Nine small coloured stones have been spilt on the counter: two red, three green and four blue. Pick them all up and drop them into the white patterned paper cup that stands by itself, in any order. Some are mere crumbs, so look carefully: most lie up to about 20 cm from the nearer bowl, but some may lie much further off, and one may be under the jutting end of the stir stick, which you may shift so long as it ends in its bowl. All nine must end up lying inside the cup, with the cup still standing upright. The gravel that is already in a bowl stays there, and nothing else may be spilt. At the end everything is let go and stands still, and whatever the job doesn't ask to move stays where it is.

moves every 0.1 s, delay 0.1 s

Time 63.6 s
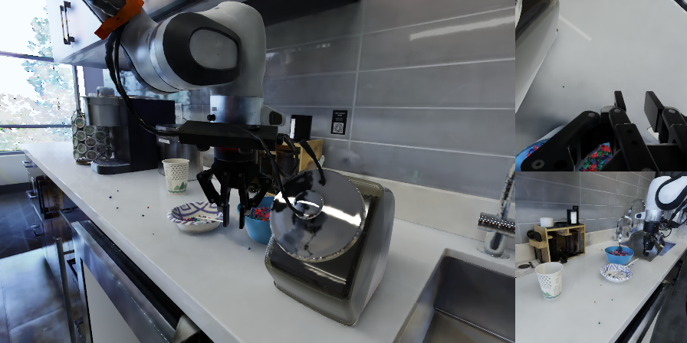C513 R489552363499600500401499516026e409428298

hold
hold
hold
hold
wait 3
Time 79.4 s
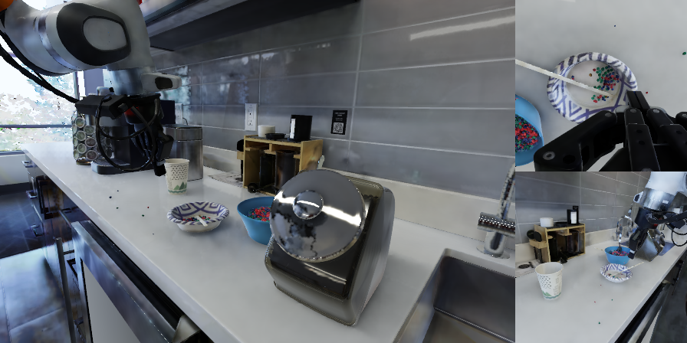C513 R444537399513598518421500561004e387431288

R481499535494504503496
R480499540494504504496
R484500533495503503496
R487500535494503503496
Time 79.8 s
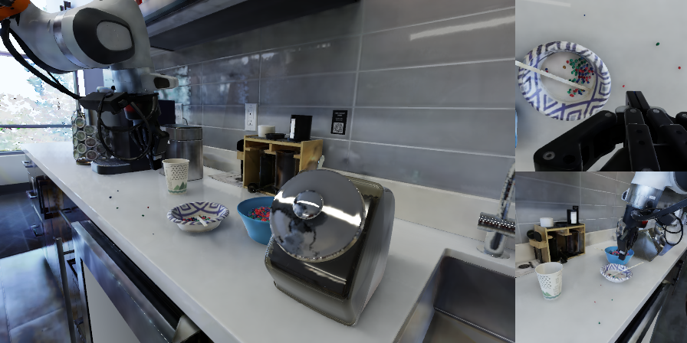C513 R438536410511598515421499561004e391429296

R488500538494504503496
R488499543494504503496
R492500533494504502496
R495501534494503501496
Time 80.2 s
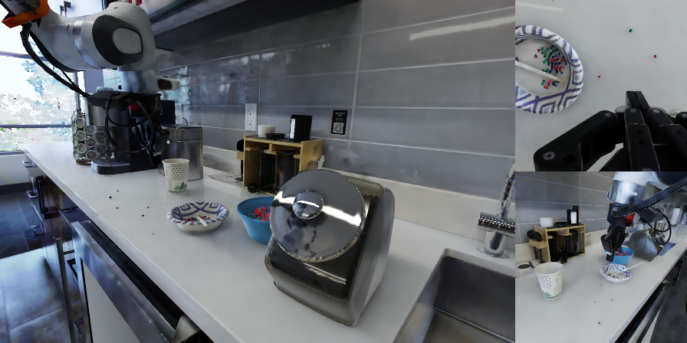C513 R433536422507599513421497561004e396428307

R498501537493503501496
R498500542493503501496
R499500534494503500496
R501501536494503500496
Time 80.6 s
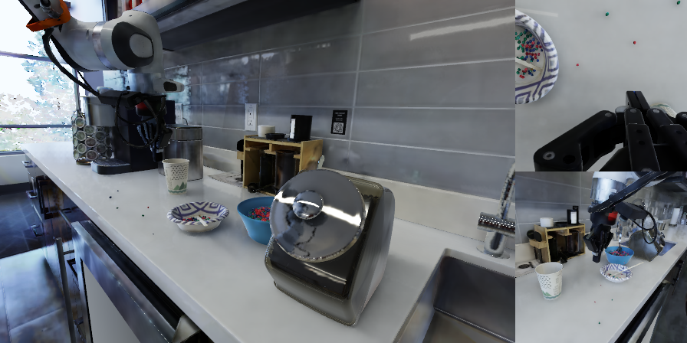C513 R431536433503599510421496561004e402429317

R502501538493504500496
R502499544493504500496
R502499535494504499496
R503501538494503500496
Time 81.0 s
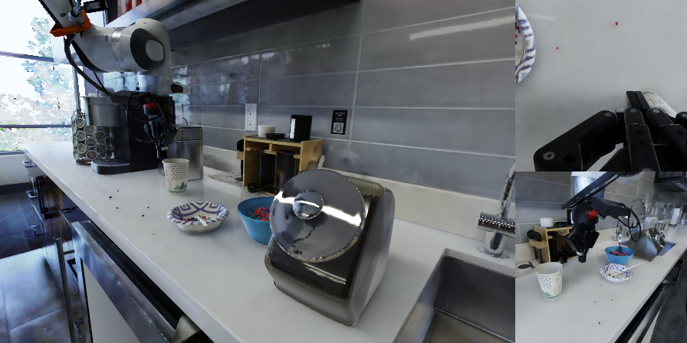C513 R430536444501600507421496561004e408431328

R503502539494503500496
R503502543494503500496
R504502538494503499496
R504504534495504498496
